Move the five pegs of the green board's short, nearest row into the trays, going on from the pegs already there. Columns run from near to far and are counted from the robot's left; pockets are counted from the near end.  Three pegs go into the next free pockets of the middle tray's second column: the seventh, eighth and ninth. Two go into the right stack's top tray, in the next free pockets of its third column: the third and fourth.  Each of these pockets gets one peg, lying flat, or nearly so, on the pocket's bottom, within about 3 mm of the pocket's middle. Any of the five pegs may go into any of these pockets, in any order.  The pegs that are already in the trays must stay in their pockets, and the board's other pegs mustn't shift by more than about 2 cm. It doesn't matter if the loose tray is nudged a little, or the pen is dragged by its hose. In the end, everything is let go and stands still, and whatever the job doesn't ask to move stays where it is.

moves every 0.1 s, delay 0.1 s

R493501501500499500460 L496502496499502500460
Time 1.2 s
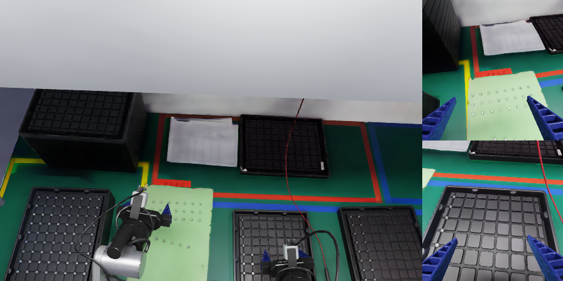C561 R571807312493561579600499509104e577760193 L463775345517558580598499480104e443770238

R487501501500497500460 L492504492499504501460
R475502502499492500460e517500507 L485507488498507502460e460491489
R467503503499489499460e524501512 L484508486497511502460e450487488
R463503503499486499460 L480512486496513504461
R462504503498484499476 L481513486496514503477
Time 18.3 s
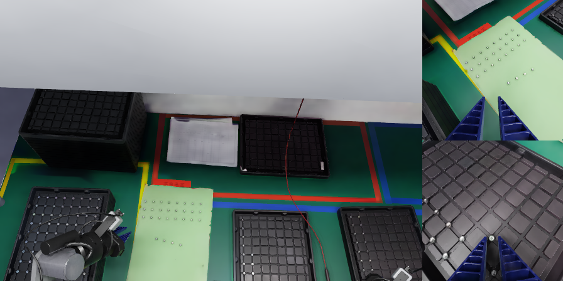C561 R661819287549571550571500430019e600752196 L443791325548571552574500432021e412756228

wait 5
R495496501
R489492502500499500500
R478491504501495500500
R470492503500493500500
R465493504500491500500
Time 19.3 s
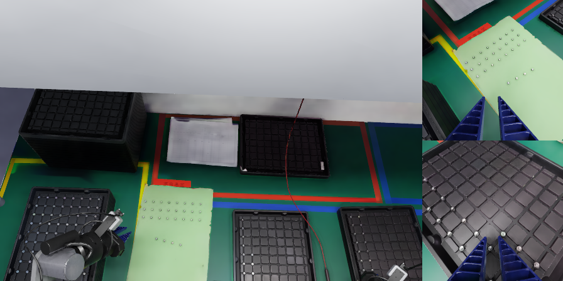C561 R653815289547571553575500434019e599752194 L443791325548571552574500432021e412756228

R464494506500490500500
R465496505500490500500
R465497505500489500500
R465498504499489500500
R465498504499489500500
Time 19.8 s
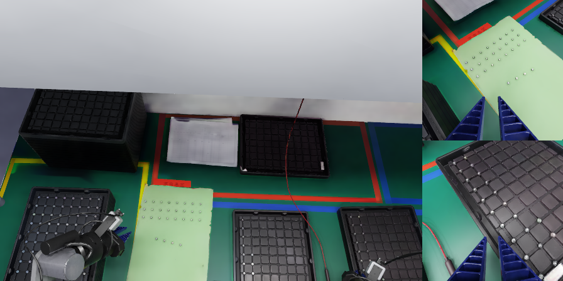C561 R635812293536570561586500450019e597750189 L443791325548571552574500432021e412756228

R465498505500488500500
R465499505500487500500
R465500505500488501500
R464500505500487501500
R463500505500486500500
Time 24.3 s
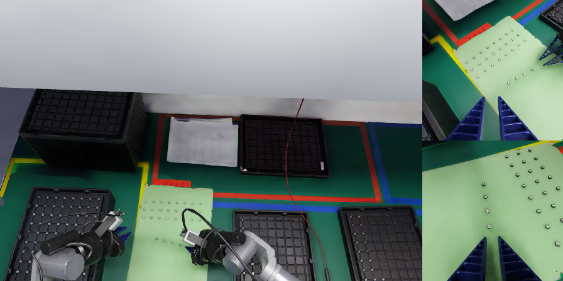C561 R488822320434571526536500593019e580760258 L443791325548571552574500432021e412756228

R491505502
R492504501
R494503501
R495502501
R496503501e500496507
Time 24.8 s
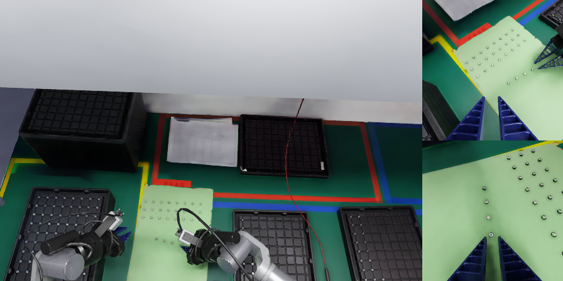C561 R484824321434571526536500593019e577760259 L443791325548571552574500432021e412756228

R497505501e501496507
R498506500
R497505499
R497502500
hold
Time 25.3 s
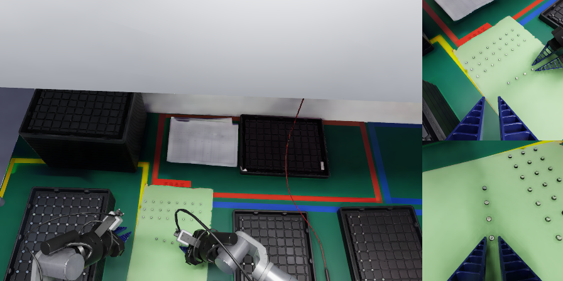C561 R483826321434571526536499593019e576760261 L443791325548571552574500432021e412756228

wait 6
R500501499
R500503499
R500505499
R501506498
R501504498500499500494e503497504
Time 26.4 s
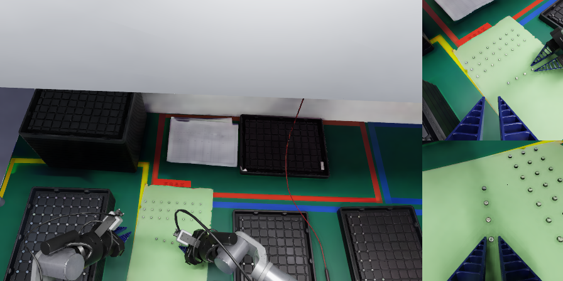C561 R483827321434570526536499593019e576760261 L443791325548571552574500432021e412756228

R501502498500499500494e504496505
R502501501500500499491
R500501500500500500494
hold
hold
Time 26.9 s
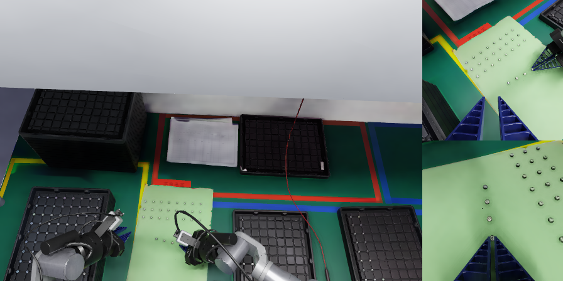C561 R483828321434570526535499594007e577759262 L443791325548571552574500432021e412756228

hold
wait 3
R506496499499501500495
R511492498499502500495
R520488498501505500495
R528486497501507500508
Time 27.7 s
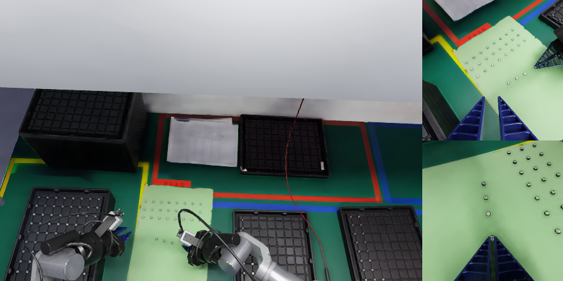C561 R488825320435571528539500592007e582759259 L443791325548571552574500432021e412756228

R532488495500508500500
R532488497501509501500
R532490496501510501500
R533491496500511500500
R533491496500511500500
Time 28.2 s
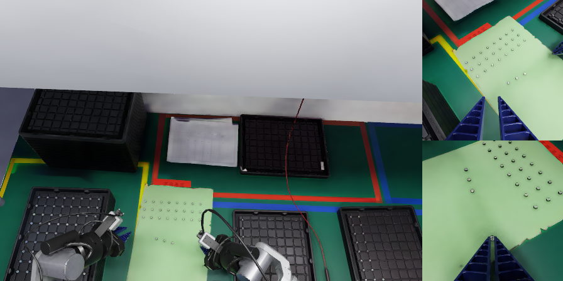C561 R506821318441571539555500583007e594760248 L443791325548571552574500432021e412756228

R533491497501511500500
R534493496501512500500
R534493496500512500500
R534493496500512500500
R535493498501513500500
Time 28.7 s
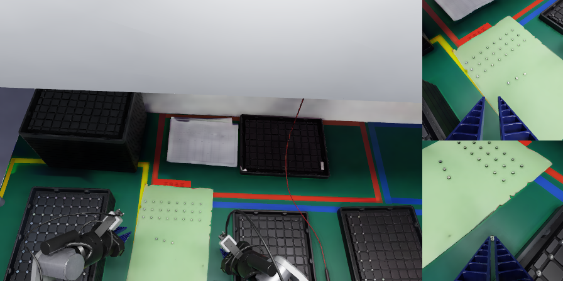C561 R524818315451571551572500569007e601759233 L443791325548571552574500432021e412756228

R535494496501514500500
R533495496500513500500
R533495496500513500500
R536494498501514500500
R531496497500512500500
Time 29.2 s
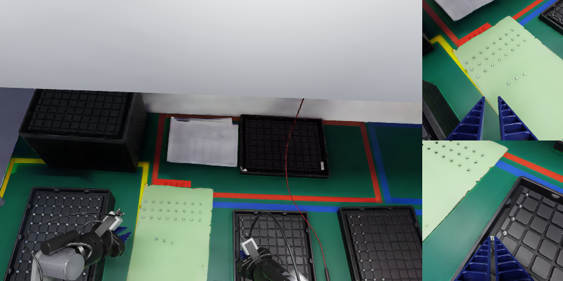C561 R542815313465571562587500549007e603758219 L443791325548571552574500432021e412756228

R532496497500513500500
R535495497501515500500e492499472
R530496496501513500500e491500476
R531496496500513500500
R535496497500514500500
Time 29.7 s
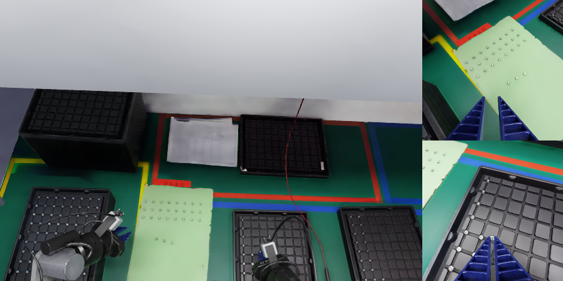C561 R558814310481571568596501527007e601757207 L443791325548571552574500432021e412756228

R530496498500512500500
R530496497500513499500
R535496497501515499500
R531497496501512500500
R531497497500512500500
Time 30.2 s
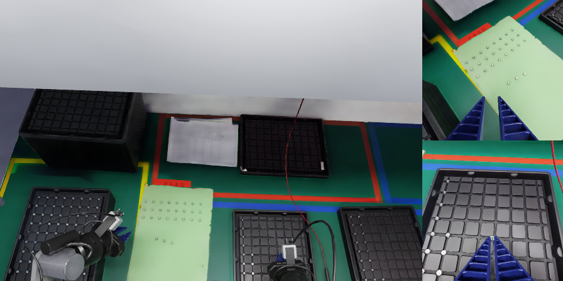C561 R574813308497571571600500503007e597756200 L443791325548571552574500432021e412756228

R535496497500514500500e487502490
R532496497501513499500e487502491
R533497496501513499500
R535497496500514500500
R534497496500513500500
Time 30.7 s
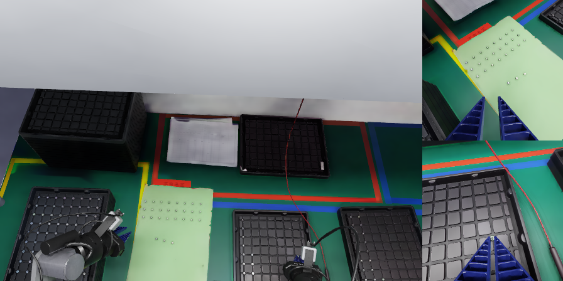C561 R591812306515571569598501479007e593756196 L443791325548571552574500432021e413756228

R534498496500513499500 L504502500
R537499495500513499500 L508504499
R536498496500513500500 L510504499
R536498495500513500500 L514508498
R536498496501512500500 L519511498
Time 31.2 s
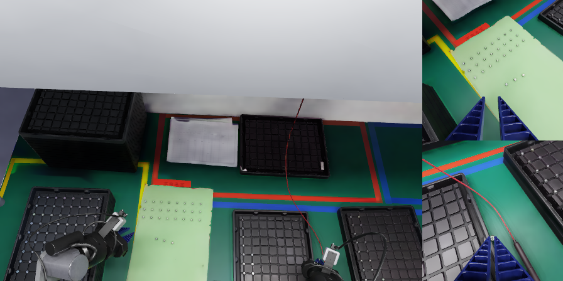C561 R609811303530571564590500457007e591757196 L446793325547571552574501432021e415758227

R537498496500512499500 L521512497
R537498497500512499500e498505507 L523516497
R536498498501511500500 L527520496
R536499496501511500500 L529521496
R537499496500510499500 L527522496
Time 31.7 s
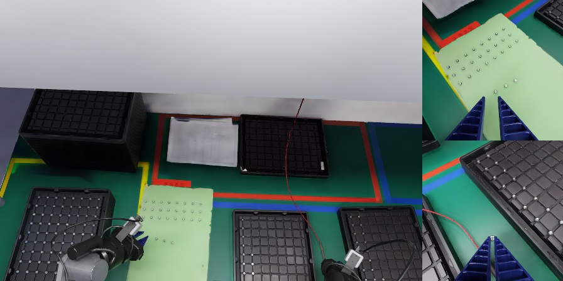C561 R627811300543571556579500439007e592758198 L459802324547571552574501432021e422762224

R537500497500509500500 L526524496
R536500497500509500500 L525525496
R536500496500506499500 L522523496
R536501497 L518522496
R535501496 L515521497
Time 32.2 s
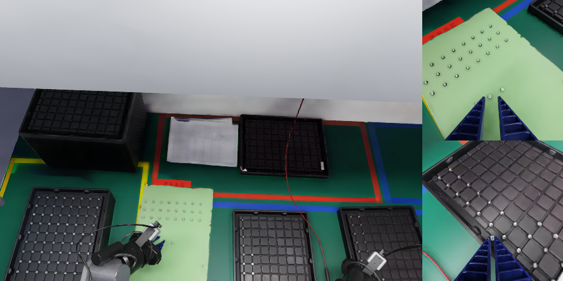C561 R645812298549571551572500430007e596757201 L470814322547571552574501432021e430766222

R522501496 L509513498e498499500
R518503496 L506511498e494498500
R519504498 L505512499
R520502497 L506512498
R513501498 L504508499
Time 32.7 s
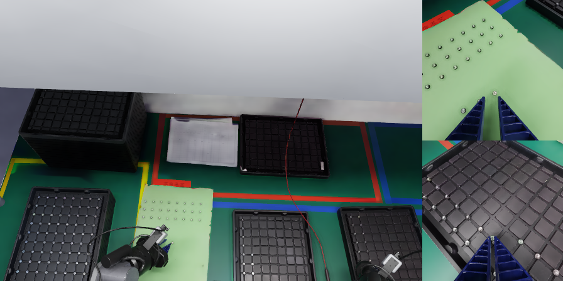C561 R656814296549571550571500430007e601754201 L474820322548571552574500432021e431766222

R510502499 L503507499e494498501
R509503499 L502506500e493497501
R509502500 L501506499
R507501501 L501505500
R505500502 L500504500
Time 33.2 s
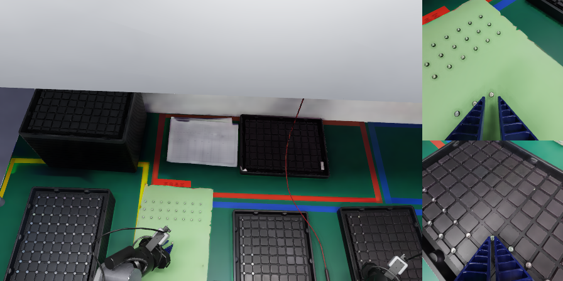C561 R660816295550571550571500430007e603753201 L475823321548571552574500432021e430766222

R504501502 L501503500
R504502502 L501503500
R503503501 L501504500e495498502
R502502502 L501503500e494498502
R500500502
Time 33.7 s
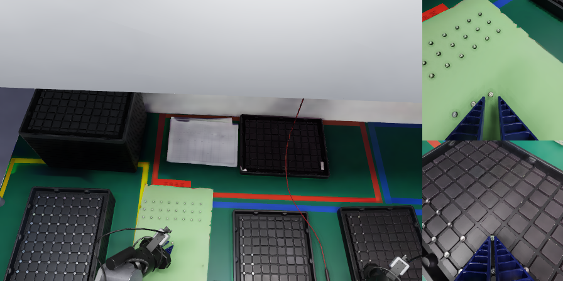C561 R662817295550571550571500430007e603753202 L475825321548571552574500432021e429766222

R499499503
R499499502
R500499502
R500499502
R500499502
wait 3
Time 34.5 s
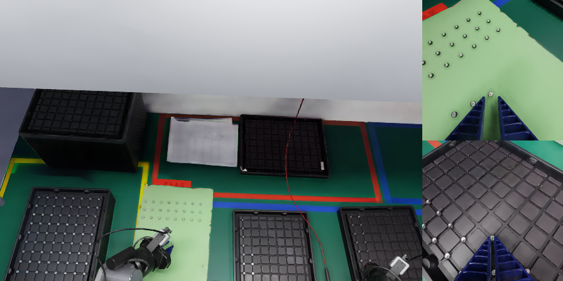C561 R661817295550571550571500430007e603753202 L475825321548571552574500432021e429765223

hold
R500501500 L500502501
R500502500 L501504503
R499502500 L502504503
R499502499 L502504502
R499503500 L502505502
R500502499 L502504501
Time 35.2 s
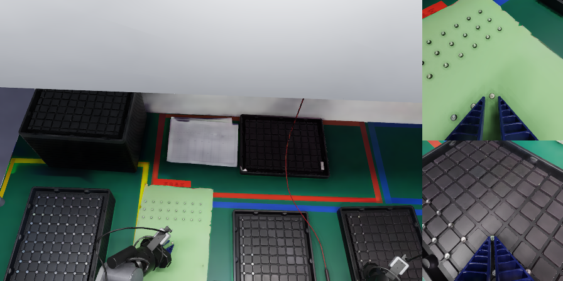C561 R661818295550571550571500430007e603753202 L476827323547571552574500432021e429766224

L501502500
L501502500
hold
Le496498501
L501501500e495498502
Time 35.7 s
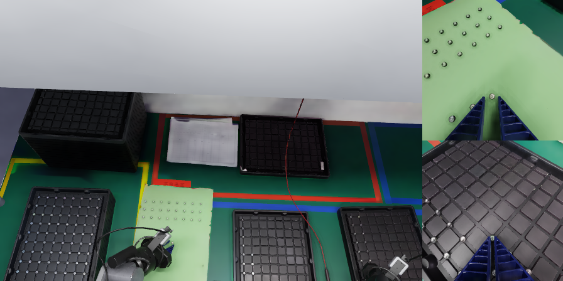C561 R661818295550571550571500430007e603754202 L476828323548571552574500432021e429766224

hold
L500502500
hold
hold
L500502500
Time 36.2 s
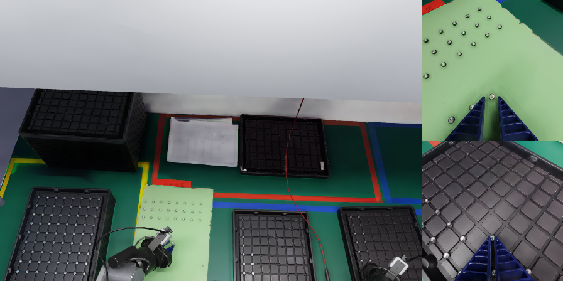C561 R661818295550571550571500430007e603754202 L476828323548571552573500432021e429765224

L500502500
L500500500
hold
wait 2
R500500500500500500514 L500500500500500500494
R500500500500500500512 L500500500500500500494
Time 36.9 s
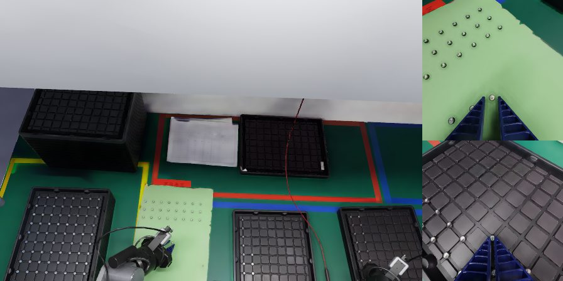C561 R661818295550571550571500430012e603754202 L476828323548571552574500432019e428765225

R500500500500500500507 L499500500500500500490
L499500500500500500492
hold
hold
hold
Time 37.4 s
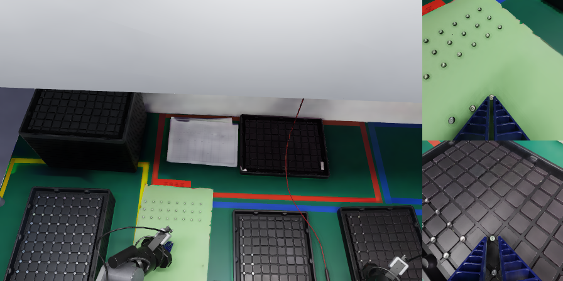C561 R661818295550571550571500430019e603753202 L476828323548571552573500432008e428765225

R500495500 L504494500500501500495
R499490499 L507489500500501500495
R497481496500500500528 L518483501501504500495
R494474493500500500528 L528480499501507499508
R493476493501500500517 L535481500501509499500
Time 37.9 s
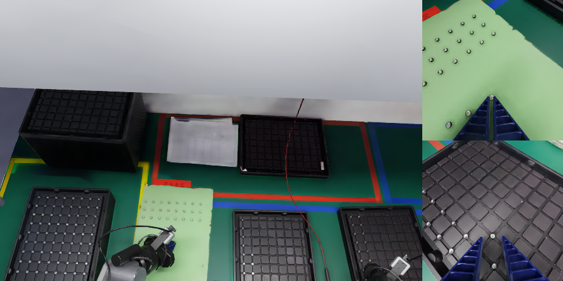C561 R660811294550571550572499430044e603752199 L482823322550571549570500428007e429766227

R493481493 L536485500501509500500
R493484492 L536486499501509499500
R495488494 L536488498500510499500
R496492496 L537490499500511500500
R497494496 L537491499500511500500
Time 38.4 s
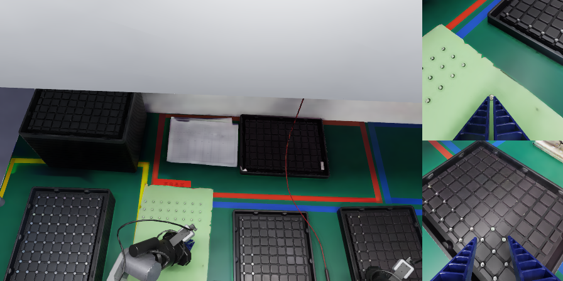C561 R656804291550570551572499431047e603749195 L500817321558571540556500417008e432767236

R498497498 L536493498500511500500
L537495498500511499500e506498525
L537495498500511499500e506497526
L534497499501510500500
L536498498501510500500
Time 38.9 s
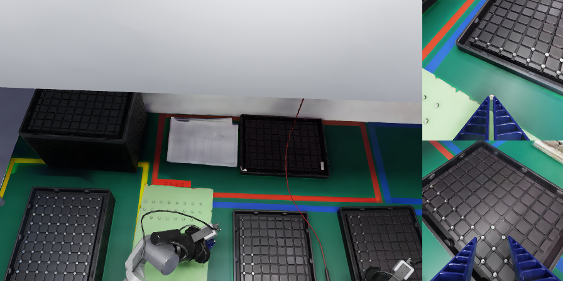C561 R656803290550570551572500430047e603749194 L518815320565571528539500408008e437767248

L537498497500510500500
L536499498500509500500e513494527
L537501498500509500500e513492527
L534503498500509501500
L521501499500505500500
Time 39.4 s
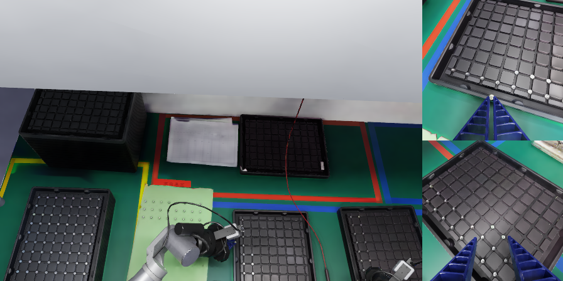C561 R656803290550571551572500430047e603749194 L537815319569571516523500403008e445765259

L517503499500502500500
L520506499500502500500e507494513
L522504498e506492516
L511504500501502501500
L509505499
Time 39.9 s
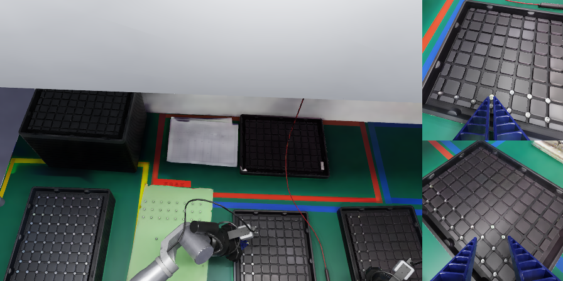C561 R656803290550571551572500430047e603749194 L545817319569571515520500402008e449762265

L510505499
L509505498e501495509
L507504499e498494511
L503503500
L503503500
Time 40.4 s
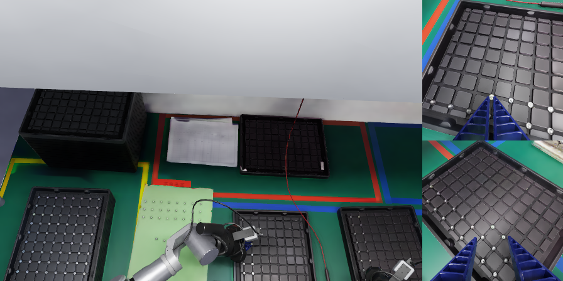C561 R656803290550571551572500430047e603749194 L549819318569571514520501402008e450761268

L503504500
L504504499e499496507
L503505499e498495508
L500504501
hold
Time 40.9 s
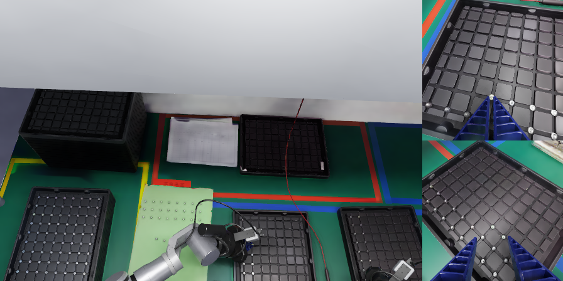C561 R656803290550571551572500430047e603749194 L550822318569571514520501402008e451760270

hold
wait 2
L501502499
L501504499
L501503499
L501503499
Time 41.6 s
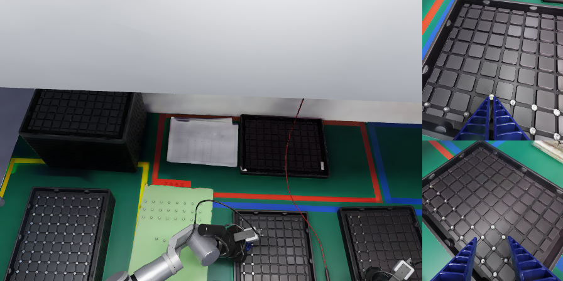C561 R656803290550571551572500430047e603749194 L549823318569571514520501402008e450759270

L501504499e497496506
L500504498e496495507
L498504500
L500502500
hold
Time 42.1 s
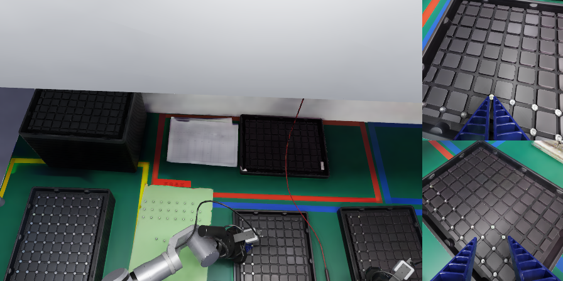C561 R656803290550571551572500430047e603749194 L549825318569571514520501402008e450758271

hold
hold
hold
L501500499500500499514
L500500500500500500512
L499501500499500500507
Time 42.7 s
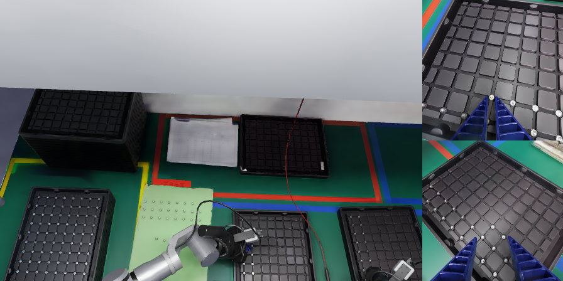C561 R656803290550571551572500430047e603749194 L550824318569571514519501402019e450758272

hold
hold
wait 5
L496494500
L492489500500498500500
L481486502500496500500
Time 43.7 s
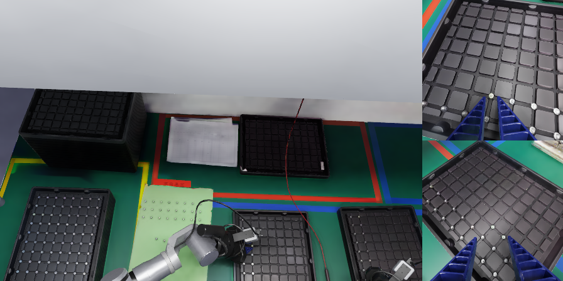C561 R656803290550571551572500430047e603749194 L548822319569571515521500402019e447758271

L473485501500495500500
L467488503501493500500
L467491501500492500500
L466493500500492500500
L466494501500492500500
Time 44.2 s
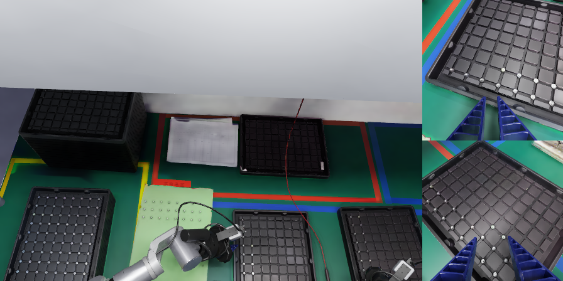C561 R656803290550571551572500430047e603749194 L532817320567571524533501406019e434758265

L465496501500491500500
L465497502500491500500
L465498501500491500500
L465499502500490500500
L466499502500490500500
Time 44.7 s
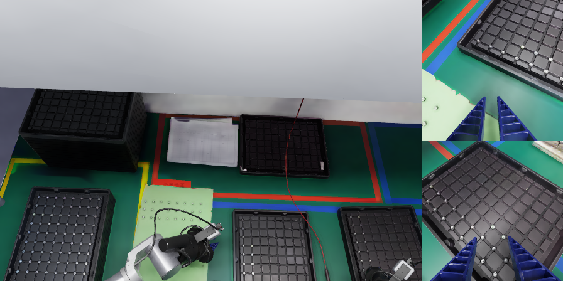C561 R656803290550571551572500430047e603749194 L513815321561571535549500413019e422758255

L465500502500490500500
L464501502500490500500
L465503501500491500500
L465503502500491500500
L464505502499491500500
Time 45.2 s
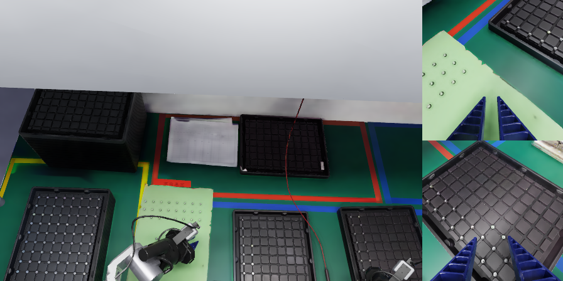C561 R656803290550571551572500430047e603749194 L495816323555571545564501423019e413755245

L465505502500492500500
L465507501500493500500
L466508501500494500500
L469509501499494501500
L481506500499496501500e498499491
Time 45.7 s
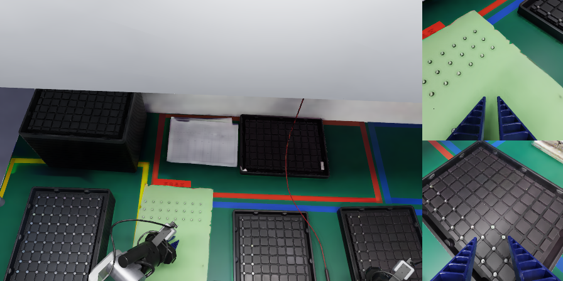C561 R656803290550571551572500430047e603749194 L478819324548571552573500431019e407752238

L486506500
L486508500
L484509500
L489507499
L492507499
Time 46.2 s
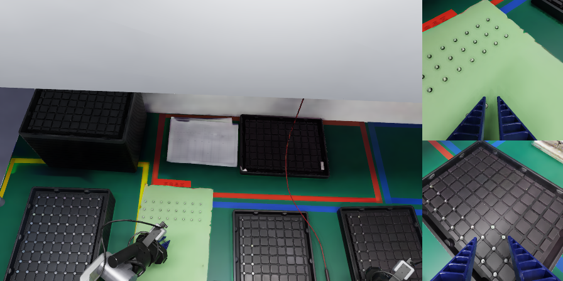C561 R656803290550571551572500430047e603749194 L472822325548571552574500432019e406750237

L494507499
L495507499
L496505500
L496504500
L497504499
